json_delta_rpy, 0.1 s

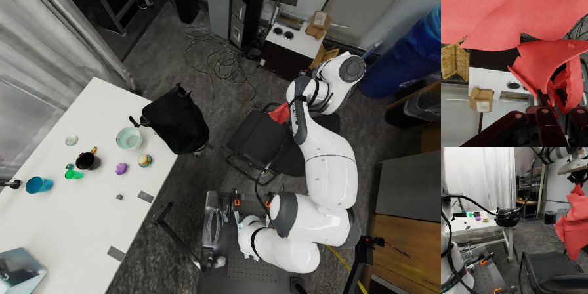R 767 -154 452, 59 -11 -80, 17 99 0, 11. Camera 204 218 1089, 27 3 -96, 9 -100 0

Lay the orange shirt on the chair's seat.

{"arm": {"position": {"x": 1.2, "y": -2.2, "z": -14.4}, "rotation": {"roll": 0.1, "pitch": 1.0, "yaw": 0.2}, "grip": 0.00}}
